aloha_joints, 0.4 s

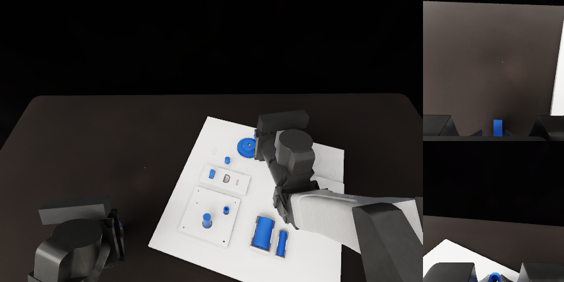R joints 9 127 66 50 0 0, 573 -158 45, 97 15 -19, 15 -99 -1, 13. L joints -23 81 29 12 -24 -17, 327 170 32, 80 9 -59, 10 -99 -1, 31. Camera 175 -36 559, 59 0 -80, 0 -100 -1
[-0.410, 1.420, 0.510, 0.216, -0.412, -0.305, 0.42, 0.161, 2.219, 1.150, 0.871, 0.006, 0.007, 0.17]

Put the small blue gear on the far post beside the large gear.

[-0.409, 1.483, 0.517, 0.294, -0.407, -0.298, 0.44, 0.160, 2.226, 1.146, 0.830, -0.003, 0.003, 0.00]
